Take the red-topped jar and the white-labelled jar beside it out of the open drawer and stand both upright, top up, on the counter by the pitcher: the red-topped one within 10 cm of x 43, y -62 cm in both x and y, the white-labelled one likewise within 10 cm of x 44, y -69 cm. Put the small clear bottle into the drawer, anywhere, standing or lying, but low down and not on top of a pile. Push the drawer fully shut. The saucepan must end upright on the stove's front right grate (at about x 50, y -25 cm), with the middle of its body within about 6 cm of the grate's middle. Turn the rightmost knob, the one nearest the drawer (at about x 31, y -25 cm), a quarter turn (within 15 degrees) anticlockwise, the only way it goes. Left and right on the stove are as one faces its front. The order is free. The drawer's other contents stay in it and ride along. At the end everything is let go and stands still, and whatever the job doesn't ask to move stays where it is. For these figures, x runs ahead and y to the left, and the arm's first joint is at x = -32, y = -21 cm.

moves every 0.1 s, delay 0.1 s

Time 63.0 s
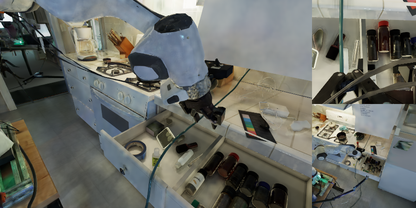C529 R546578354540588527571489431060e409486357

R511564481487500517500
R507574494491500515500
R503572505495500513500
R499565509497500511500
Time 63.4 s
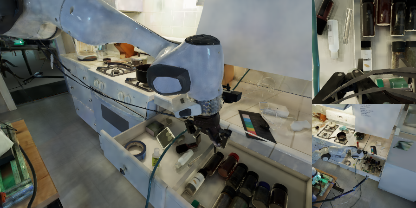C529 R547597346523597512572491431060e417501359

R495551513500499509500
R490539516502499508500
R488525516503499507500
R488515515504500506500
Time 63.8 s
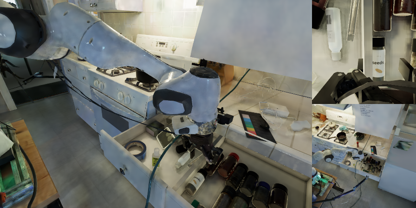C529 R544616349515599509573495432060e422513361

R492504511504500505500
R495497508504500504500
R497494505504500503500
R498493504504500502500
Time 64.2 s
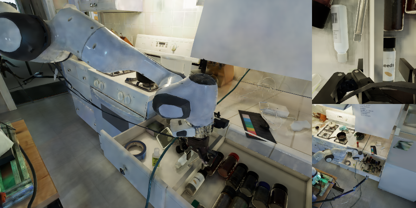C529 R542620352512599509573497432060e422515362

R498494505504500502500
R498494505504500502500
R499494505504500501500
R500495503504500501500
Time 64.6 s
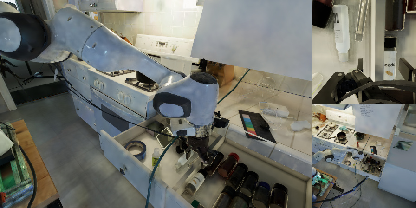C529 R542619352510599509573499432060e422515362

R500497502503500500500
R500498502
R500500503
R500500503
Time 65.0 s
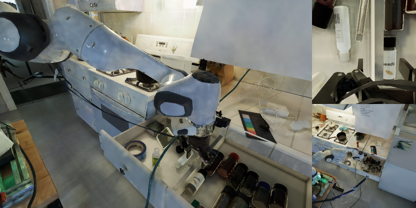C529 R542618352510599511572500431060e422515362

R500500503
hold
hold
hold
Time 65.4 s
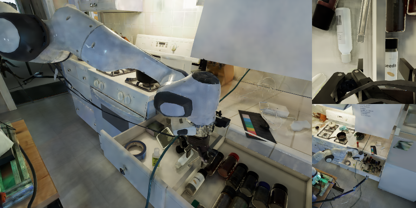C529 R542618353510599512572501431060e422515361

hold
hold
hold
hold
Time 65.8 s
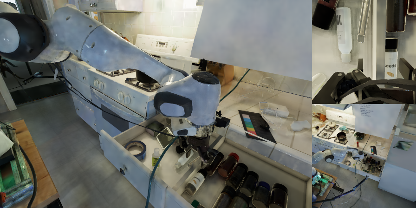C529 R542618353510599512573501432060e422515361

R499507501
R498515501
R496522502
R496528501
R495529501
R495528502
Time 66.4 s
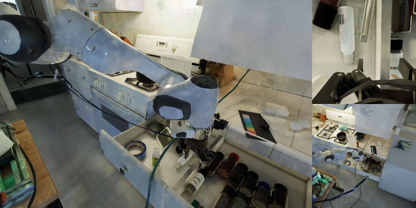C529 R541622354509599513573502432060e422516361

R495525502
R495523502
R497521501
R498520500
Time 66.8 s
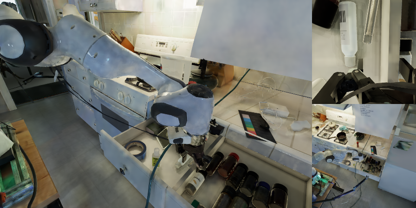C529 R539628355509599514573503432060e423518362

R499520500
R500521500
R501521499
R502521499
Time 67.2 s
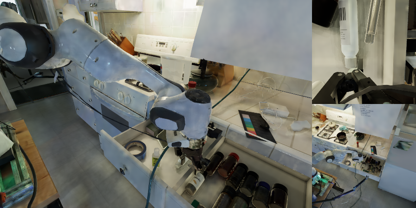C529 R538632355509599514573503432060e423519362

R502517500
R503514500
R505512496
R507511491
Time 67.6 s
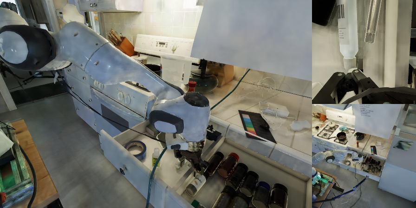C529 R538634355509599513573503432060e423521362

R509512487498500499511
R510512482498500499511
R511512480498500498508
R510511479497499498500
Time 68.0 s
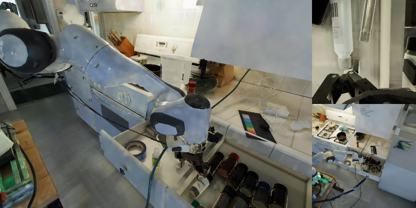C529 R539634352510599513573502431071e424522361

R510510481497499498500
R510509483496499498500
R508508488497500499500
R506508492497500499500
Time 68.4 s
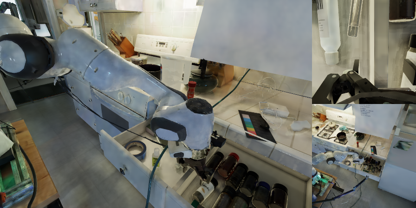C529 R541635347512598513573500431071e424525358

R504496494497500500500
R503483496497499500500
R502465496497499500500
R499449497497500501500
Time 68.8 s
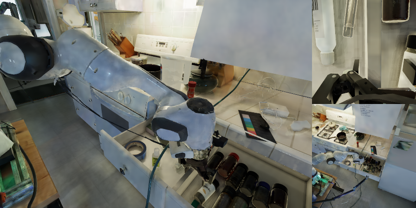C529 R543633346514598512573498431071e424525358

R495446497
R491449496498500502500
R491469485499500501473
R491488475500500499473
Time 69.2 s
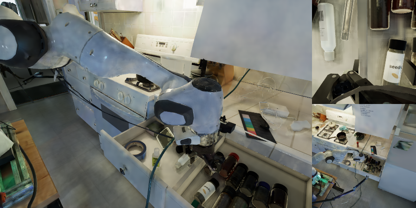C529 R546618346516598512573496432069e423518358

R492505469500500498477
R494513468500500498488
R498514472500500497500
R502513479499500496500
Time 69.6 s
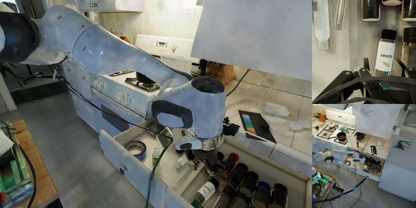C529 R545616339517598514573496432043e422515356

R504512485499500496500
R504511491499501497500
R503511493
R504511493499500497500
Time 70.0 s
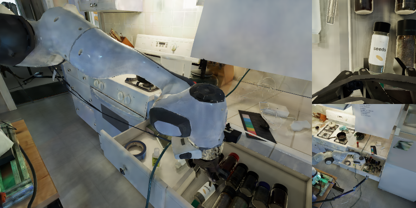C529 R545617333520597514573495432044e422516353

R505510491499500497500
R505511490500500497500
R505511489500501497500
R505510492
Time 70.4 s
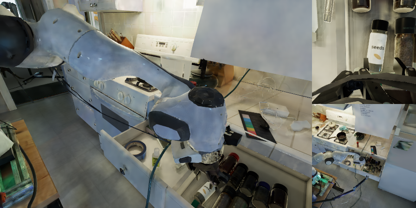C529 R545618331521597515573495432044e422516352

R505508494
R505507497
R506507499
R505507499
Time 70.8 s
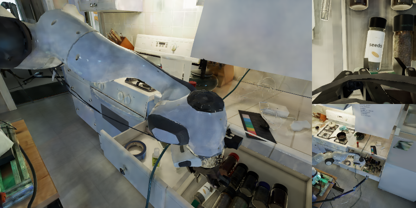C529 R545619330522596515573495432044e422517351

R505507498
R505506498
R504505499
R503502500
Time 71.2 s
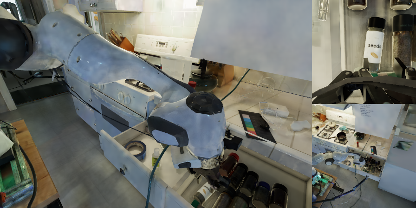C529 R546620329523596515573493432044e422517351

R502500500
hold
hold
hold
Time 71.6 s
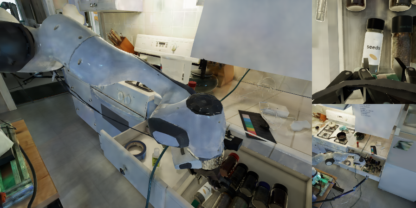C529 R547621330523596514573492432044e423519351

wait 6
R499510501499504502500
R500519503498507503500
R502528505497511503500
R505534507496513504500
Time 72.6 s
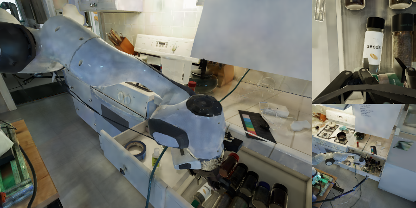C529 R546623330523596513571493429044e423520352

R507532506496511502500
R509528504496508501500
R511523500497505500500
R512519497498503500500
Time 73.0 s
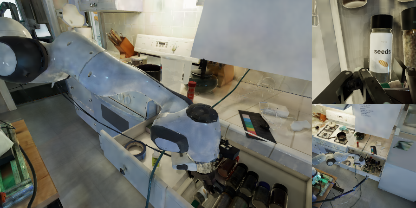C529 R547632332521597509564494424044e424528354

R510519496
R510519495
R506514495
R504509496e497527490
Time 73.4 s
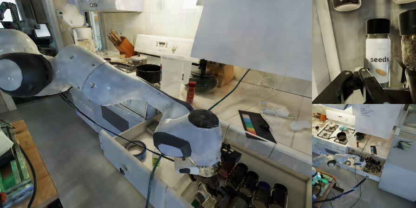C529 R550636332522597508563493423044e424536353

R502505496499501501460
R501501497499501501460e499509496
R500499498500501501460
R499498498500501501464
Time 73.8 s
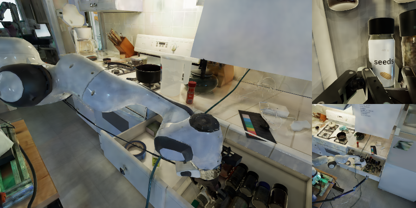C529 R551639331522597508563492423036e423542351

R499498497500501501464
R499498498500501501464
hold
hold
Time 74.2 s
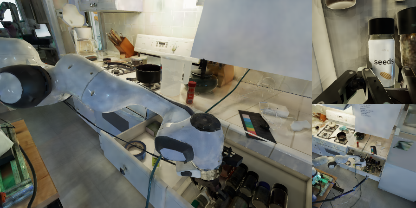C529 R550638330521597507562492422036e423542350

hold
hold
R498492500
R496482499
R493469498
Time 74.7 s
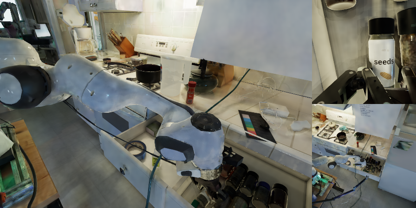C529 R550638331521597507562492422036e423541350

R489457498
R485452499
R482451500
R482465501
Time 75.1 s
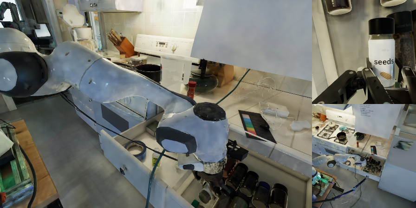C529 R551628329522597508561493421036e424533351

R483479501
R484492500
R486498499
R489500499
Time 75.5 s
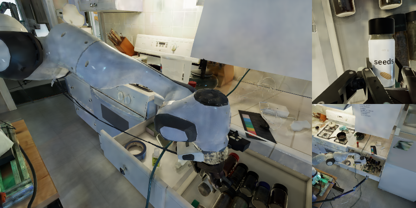C529 R549621330520598508561494421036e424524353

R491498498
R490498499
R486504497
R483512495501501504490
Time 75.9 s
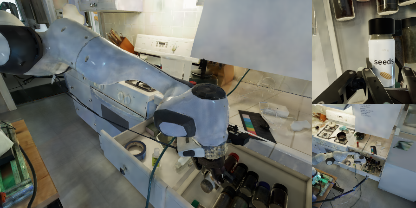C529 R551617331524597507563490423036e423521354

R482519493501502504490
R485521494500502504490
R491516496
R498508500
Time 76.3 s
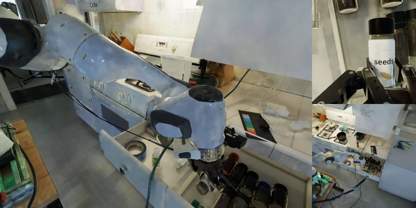C529 R546620329521597507562492422036e423518355

R503502501
R505499501
R505499500
R504499500
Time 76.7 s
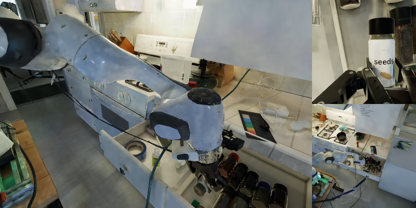C529 R545621330520598507563493422036e423518355

R504500499
R504500499
R503501500
R503502500
R502503499
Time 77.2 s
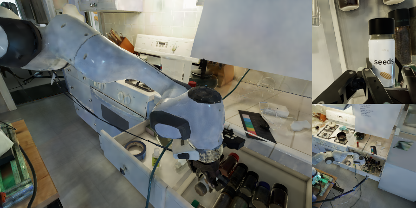C529 R546620330521598507563492422036e423519355

R501503499
R500502499
hold
hold
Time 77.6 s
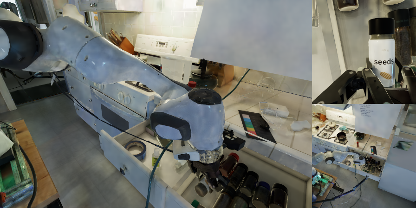C529 R547621330521598507562492422036e423520355

hold
hold
hold
hold
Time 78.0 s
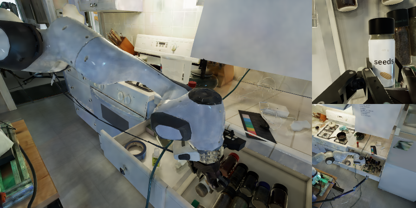C529 R547621329521598506562492422036e423519355

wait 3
R498489502502499499490
R498478503503499497490
R497455506506499494490
R494435508508499491490
R490419510510498489490
R485410512511498488490
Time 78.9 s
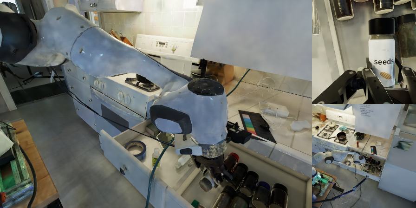C529 R549611329527596510560492421036e421513355

R482410518513497486490
R480413524514497485490
R481426536516497481490
R483437546517498479490
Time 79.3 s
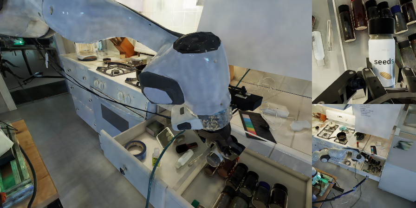C529 R551584333541588523559494420036e415495353

R486455561520498475490
R488469571521499473490
R490484578521499471490
R491495578520500471490
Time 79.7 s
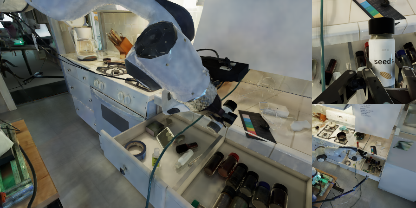C529 R553567351562565544559498419036e407484351

R489503553512500480490
R492505552512501480490
R498504557515501478490
R503505569519501474490
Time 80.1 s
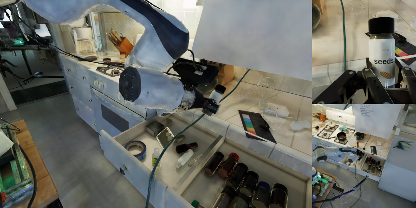C529 R554564372576536554558499419036e407483348

R504508576521500472490
R505513570519500474490
R505517564518500476490
R506523553514501481490
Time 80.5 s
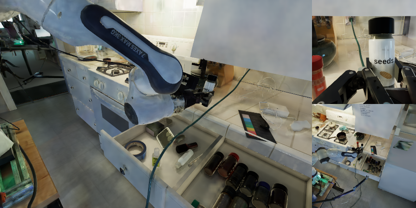C529 R557562394581500559559501419036e412491347

R508527547511501485490
R507537538507501490490
R506544534503501494490
R505545527
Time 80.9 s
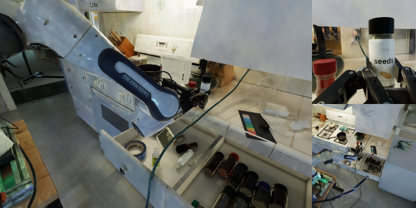C529 R558567406580479557558503419036e418504348

R503543523
R502535518
R500529515
R498525513
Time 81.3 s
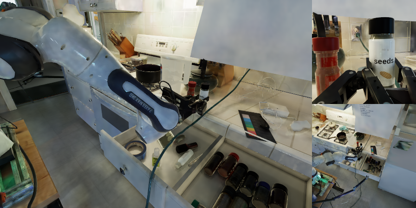C529 R560577410580477556558503418036e421513350

R497524512
R495521512
R494518513498498501490
R494516513498498501490
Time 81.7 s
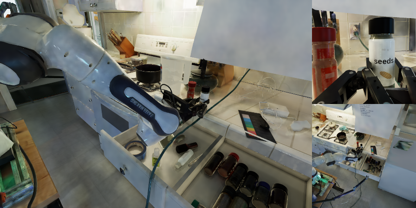C529 R561579410580476555557503418036e422517350

R493514514497498501490
R493514514497498502490
R493514514497498502490
R493514513497498502490
